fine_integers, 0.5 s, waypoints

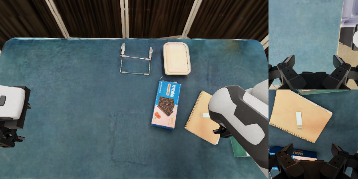R 374 -360 154, 1 17 -99, -100 6 -1, 85. L 330 261 313, -1 -1 -100, -100 -2 1, 85. Camera 210 -56 855, 38 0 -93, 0 -100 0
37446,-35963,15404,-20681,21856,1711,8452,32982,26127,31288,22362,-21949,-15,8494

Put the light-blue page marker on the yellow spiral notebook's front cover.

done
